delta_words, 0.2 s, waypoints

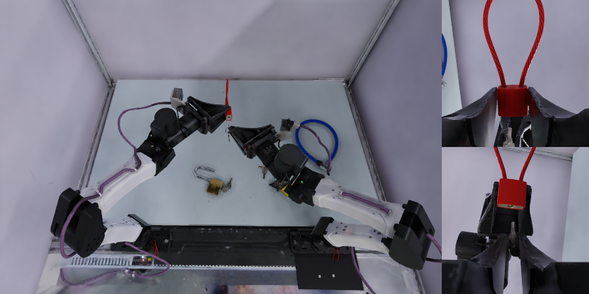R 37 643 436, -54 -6 84, 9 99 14, 14. L 7 635 499, 73 -1 68, 4 -100 -6, 32. Camera 966, 0 86 51, 100 0 0

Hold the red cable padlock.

R left 3 up 18 near 4 tipaway 1 ccw 1 tipleft 2 close 14 L left 3 up 20 near 4 tipaway 4 cw 1 tipright 2 close 32
